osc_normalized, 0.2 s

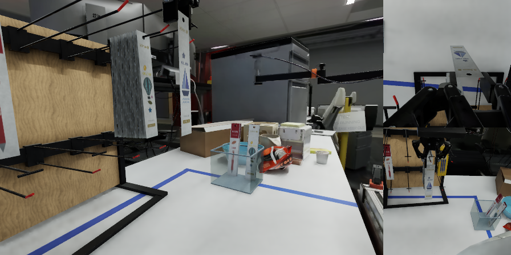R 377 143 393, 0 1 -100, -9 100 1, 33. Camera 191 398 267, 54 -83 -13, -84 -54 -2

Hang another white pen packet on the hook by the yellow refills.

[0.047, 0.004, 0.002, 0.000, 0.000, 0.000, 1.00]
